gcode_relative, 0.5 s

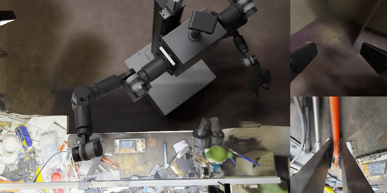R 285 -742 19, 19 2 -98, -47 88 -7, 8. L 578 396 -436, 76 -1 -65, -2 -100 -1, 86. Base. Head -52 25. Camera 332 -505 1181, -15 11 -98, 59 80 0

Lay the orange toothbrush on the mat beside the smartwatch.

T1 G91 G1 X19.3 Y19.2 Z25.8 A-1.5 B-0.7 C0.3 S0.0
